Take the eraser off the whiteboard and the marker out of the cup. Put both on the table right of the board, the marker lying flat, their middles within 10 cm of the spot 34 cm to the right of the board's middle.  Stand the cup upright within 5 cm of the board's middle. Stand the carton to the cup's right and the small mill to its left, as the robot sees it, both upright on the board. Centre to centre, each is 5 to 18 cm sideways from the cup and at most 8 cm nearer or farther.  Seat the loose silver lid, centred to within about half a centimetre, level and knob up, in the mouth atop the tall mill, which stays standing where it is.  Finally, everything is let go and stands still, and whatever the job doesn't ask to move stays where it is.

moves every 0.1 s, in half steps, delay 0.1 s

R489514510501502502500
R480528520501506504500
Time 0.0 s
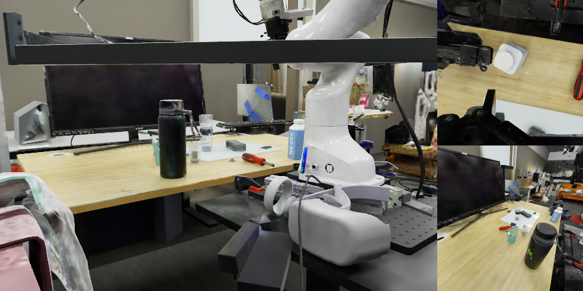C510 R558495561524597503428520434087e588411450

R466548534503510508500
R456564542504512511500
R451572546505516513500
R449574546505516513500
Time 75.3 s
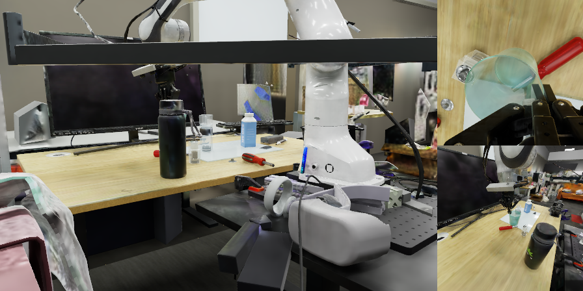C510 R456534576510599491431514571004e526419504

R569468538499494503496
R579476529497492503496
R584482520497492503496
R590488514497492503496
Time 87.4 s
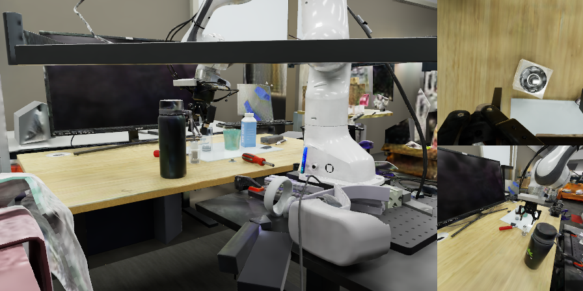C510 R479552559479597485445500583075e544409501

R507530489502552499494
R504542488502550499500
R498560490503536497494
R497570491503524497500
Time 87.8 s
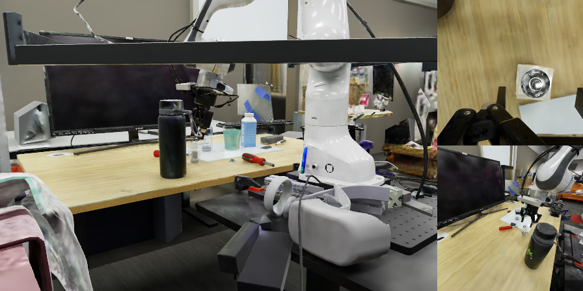C510 R478557557475596490465501594068e541410501

R493568494503514497500
R491562499503506497500
R492540507504502499460
R496520512504502499460
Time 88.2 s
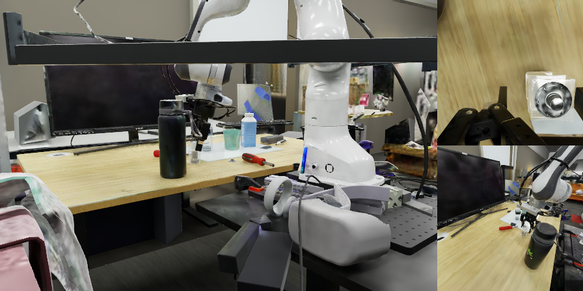C510 R477566555476597491470502595064e534414503

R498506513504502501460
R500498513504502501460
R502496510503500501460
R503496508503500501463
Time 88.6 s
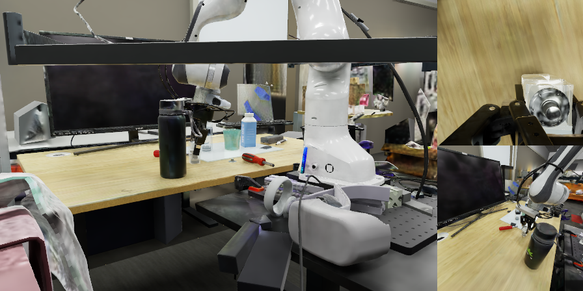C510 R477567556477597491471502596037e532415504

R502496506503500501463
R501496504503500501463
hold
hold
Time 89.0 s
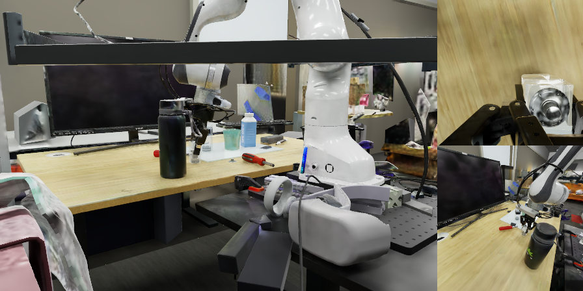C510 R477567557476597493471500596037e532415504

R501498497
R501498497
R503484497
R503472497
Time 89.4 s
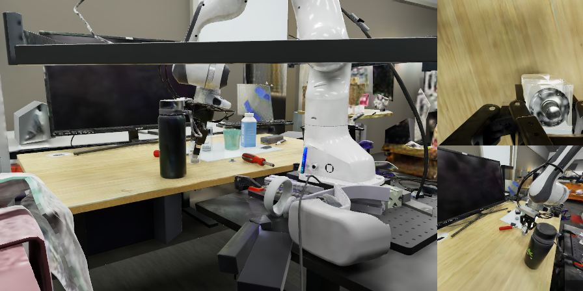C510 R477567557476597493471500596037e532415504

R503450497
R505430496
R508440493
R509456484
